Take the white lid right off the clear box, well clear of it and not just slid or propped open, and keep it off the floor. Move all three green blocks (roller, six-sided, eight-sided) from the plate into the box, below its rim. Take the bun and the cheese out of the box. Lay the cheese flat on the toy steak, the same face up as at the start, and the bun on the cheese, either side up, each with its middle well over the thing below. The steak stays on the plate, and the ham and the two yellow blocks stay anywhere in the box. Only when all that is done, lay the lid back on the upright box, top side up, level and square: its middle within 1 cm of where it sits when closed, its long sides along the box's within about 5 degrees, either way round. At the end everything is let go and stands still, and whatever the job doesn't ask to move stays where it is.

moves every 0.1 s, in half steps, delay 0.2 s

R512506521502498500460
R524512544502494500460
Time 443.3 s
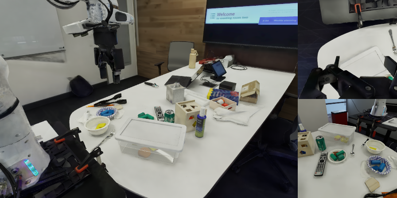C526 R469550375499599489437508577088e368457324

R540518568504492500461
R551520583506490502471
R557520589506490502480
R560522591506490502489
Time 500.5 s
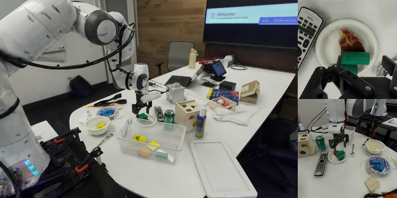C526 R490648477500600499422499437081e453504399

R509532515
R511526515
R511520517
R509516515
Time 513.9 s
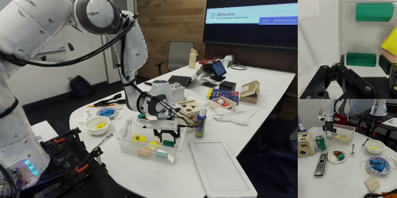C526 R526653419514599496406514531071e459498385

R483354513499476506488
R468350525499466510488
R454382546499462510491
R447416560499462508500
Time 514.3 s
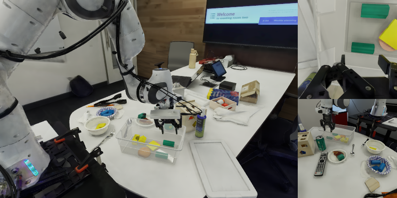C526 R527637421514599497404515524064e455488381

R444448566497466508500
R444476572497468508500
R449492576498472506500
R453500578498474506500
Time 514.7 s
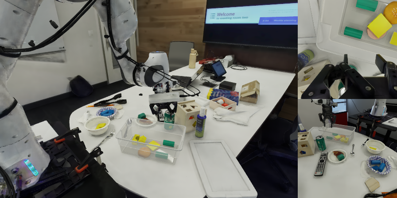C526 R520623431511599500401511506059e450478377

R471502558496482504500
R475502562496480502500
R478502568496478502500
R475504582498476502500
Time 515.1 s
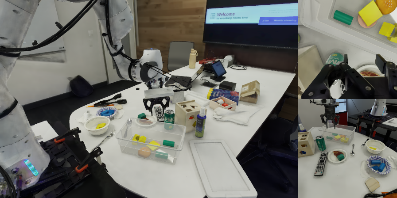C526 R512622441508600501401508493059e448477380

R484506565498482502500
R484510571496482502500
R484514575496480502500
R478516588496476502500
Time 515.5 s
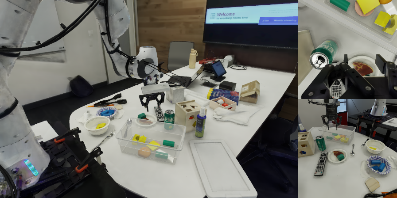C526 R506620450507600502402507483059e446478382

R488516571498482502500
R486516573498482502500
R483516577496480502500
R479516587496476502500
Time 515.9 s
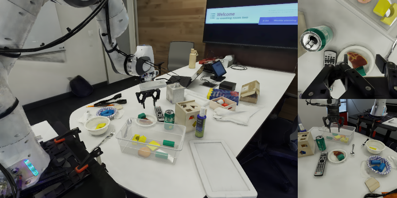C526 R500620460505600502404506473059e446479386

R488514571496482500500
R486520575498480500500
R485526579498478502500
R480530589498474502500
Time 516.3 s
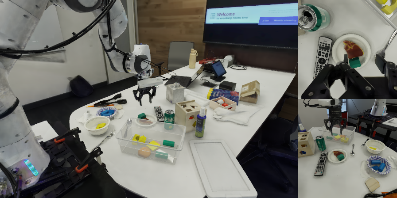C526 R495620470504600502407504464059e445482390

R481548587496470502500
R485562577496470502500
R493568564496474502500
R502566552498478502500
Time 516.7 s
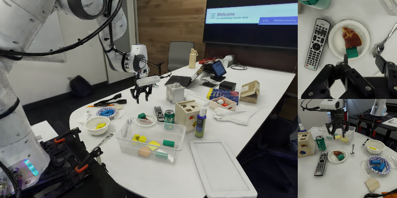C526 R489622480502600502413503452059e446487394

R511552539498484500500
R515546531498488500500
R516540523498490500500
R514538521498492500500
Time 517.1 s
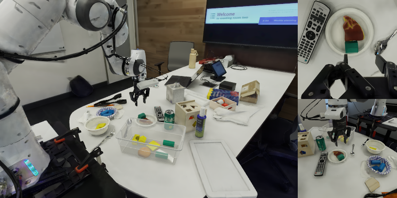C526 R487630485500600501418501442059e447494398

R512536519498492498500
R513536517496492498500
R511534517498494498500
R510534519498494498500
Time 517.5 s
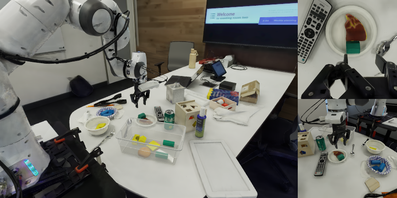C526 R487633486499600501421500439059e448497399

R513532517498494498500
R513526517
R513520515
R513516515
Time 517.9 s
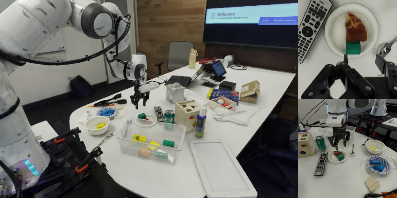C526 R486636487499600501423500437059e449499400

R513514513
R511514513
R507510509
R503506506
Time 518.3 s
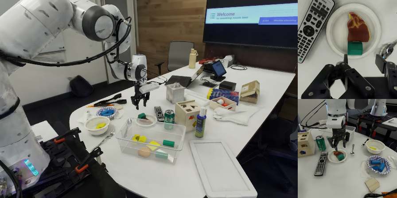C526 R487637488500600500424500435059e449501401

hold
hold
R498496498
R498496498
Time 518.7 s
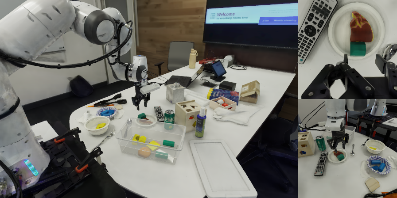C526 R488639489500600500424500435059e450503401

R498496496
R498496496
R498496496
R498496496
R498496496
R498496496
R498498496
R498498496
R498498496
R498498496
R498498496
R498496496
R500498496
R500498498
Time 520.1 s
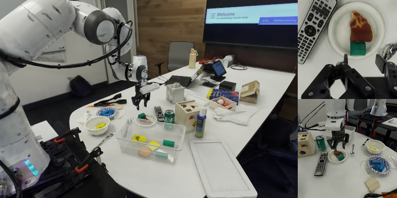C526 R488639489500600500423500436059e450503401

hold
hold
hold
hold
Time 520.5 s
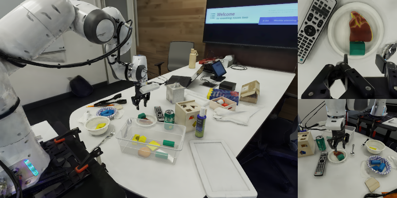C526 R488638489500600500423500436059e450503401

R502518500
R502536500
R502550500500498500500
R504560504
R505560510
R508550519504496498500
R510544525504496498500
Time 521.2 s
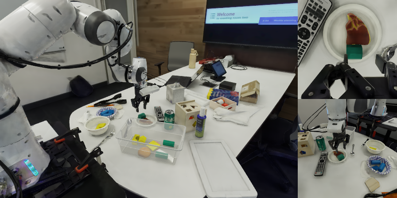C526 R487642486499600498424498435059e450504402

R512538527506496497500
R514538527506496497500
R514538525506496497500
R512540525504496496500
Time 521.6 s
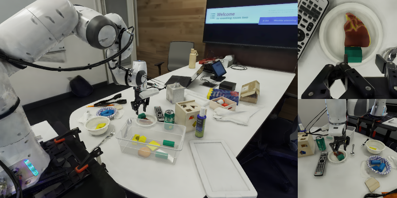C526 R486646486499600498424498435059e451507402

R512540525504496496500
R512534525504496496500
R512528525504496496500
R514524525506496497500
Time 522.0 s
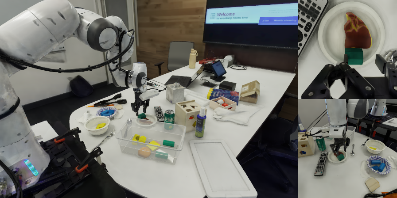C526 R486649486499600498424498435059e451509403

R514522525506496497500
R514520523504496498500
R512520523504496498500
R510520519
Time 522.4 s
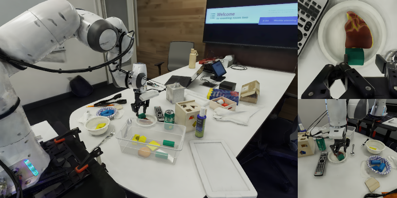C526 R487650486499600498424498435059e451510403

R507516515
R503510508
R502502504
R500496502
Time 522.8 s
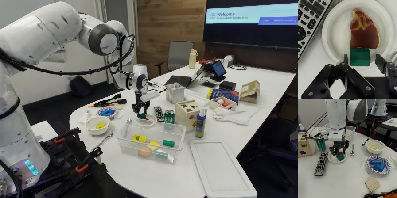C526 R488652488500600499425500434059e451513404

R500494500
R498494498
R496496496
R496496496
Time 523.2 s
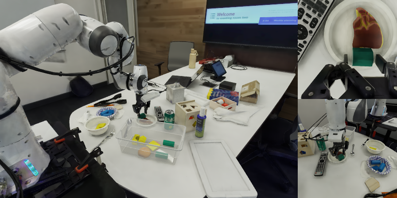C526 R488653489500600500426500433059e451514405

R496496496
R496496496
R496496496
R496496496
R496496496
R496496496
R496496496
R496496496
R496496496
R496496496
R496496496
R498498496
hold
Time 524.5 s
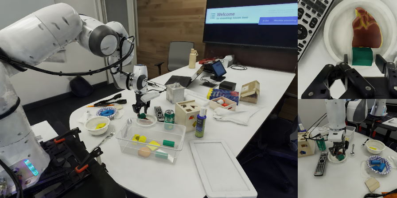C526 R488653489500600500425500433059e451514405

hold
hold
hold
R502500500500500500460
R502500500500500500460
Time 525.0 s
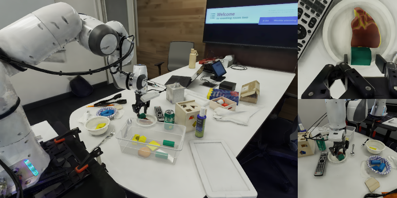C526 R488652489500600500425500433059e451513404

R502500500500500500460
R502500500500500500460
R502500500500500500461
R502500500500500500461
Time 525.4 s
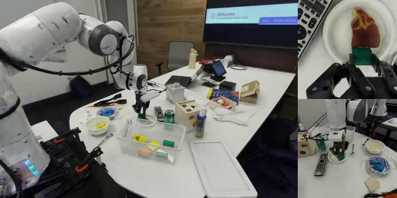C526 R488652489500600500425500433040e451513404

R500500500500500500461
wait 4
R500472502
R500442502
R500398500500498500490
R496362498500496500490
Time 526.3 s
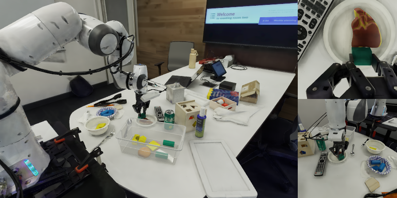C526 R488651489500600500425500433040e451512404

R498344478502492502490
R504340458500490502490
R512378431500490502490
R519418415500490502490
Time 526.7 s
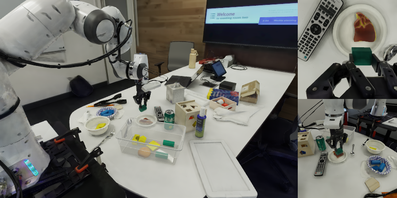C526 R490633489501600500427501432040e450501400

R522450408500490502490
R510476431502494502490
R511488437504494502490
R515494439506494502490
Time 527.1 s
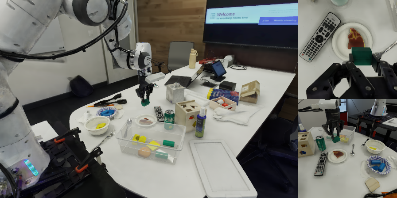C526 R496620477501600498430499428040e449488391

R524496434506494501490
R520494452506496501490
R524492448508496499490
R527492446508494499490
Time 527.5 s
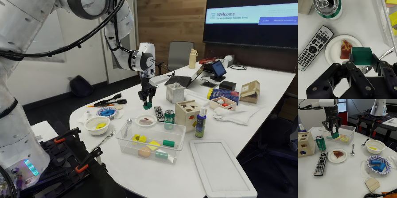C526 R500619466500600497432497427040e451484385

R529492436508494499490
R524492452506496499490
R526492450506496499490
R528492448508494499490
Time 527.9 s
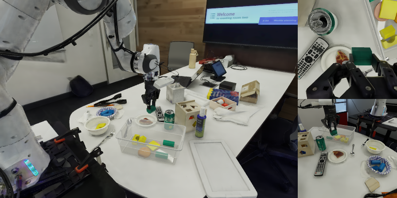C526 R505619455499600497434497425040e452482380

R533492441508492499490
R526492454508494499490
R528492450508496499490
R530492448508496499490
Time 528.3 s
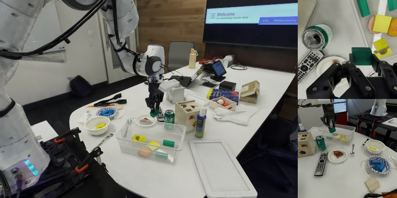C526 R510619444499600497436497423040e453480375

R535492443508494497490
R528492458508496497490
R530492454506494497490
R532494449506494497490
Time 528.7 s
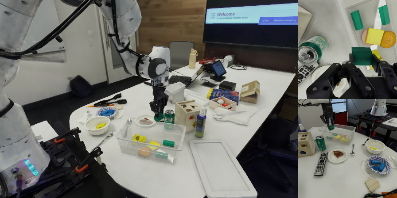C526 R515619433499600497437497422040e454478369

R537494441506494497490
R532494455506496497490
R534502453506494497490
R536512451506492497490
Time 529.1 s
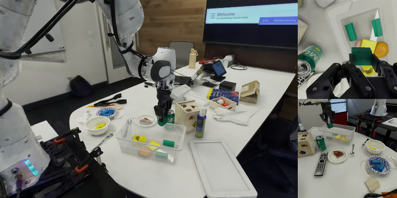C526 R519619423498600497439497421040e454477364

R541520443506492497490
R536518459506494495490
R533542471506494495490
R528566482506492495490
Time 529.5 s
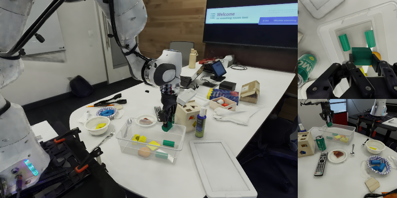C526 R523620413498600497442496419040e456478360

R527590488506490497490
R524578496506492497490
R526586506504494494490
R531586515505496492490
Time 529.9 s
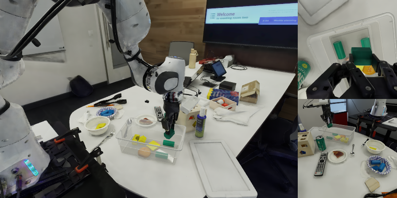C526 R525627406497600498444497417040e458480358

R530586521505496492490
R530582523503498492490
R528566524502498494490
R528556522503500492490
